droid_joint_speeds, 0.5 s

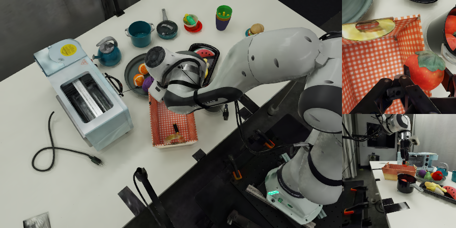R joints 23 7 -6 -128 -21 125 -106, 491 81 145, -6 -33 -94, -68 -67 29, 46. Camera 113 469 1059, 35 -29 -89, -65 -76 -1

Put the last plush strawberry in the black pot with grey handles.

[-0.16, -0.14, -0.05, -0.08, 0.03, -0.18, -0.41, 0.93]
